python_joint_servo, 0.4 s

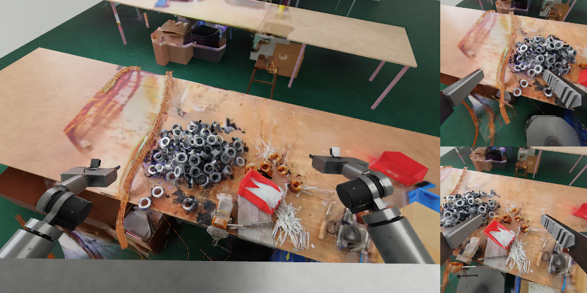R joints 110 -90 72 83 -10 -57 -157, 542 -421 565, 75 0 -67, -1 -100 -2, 78. L joints -81 -91 107 -97 22 42 -24, 514 420 494, 75 -1 -66, -1 -100 0, 78. Torso joints 423. Base. Camera 80 -2 1222, 60 -3 -80, 1 -100 4
right.servo_j([1.922, -1.576, 1.251, 1.448, -0.179, -0.986, -2.736])
right.gripper.move(0.078)
left.servo_j([-1.407, -1.594, 1.866, -1.694, 0.382, 0.738, -0.416])
left.gripper.move(0.078)
torso.move(0.423)
base.move(0.000, 0.000, 0.000)

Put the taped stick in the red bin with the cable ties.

right.gripper.move(0.077)
base.move(0.018, -0.007, 0.011)
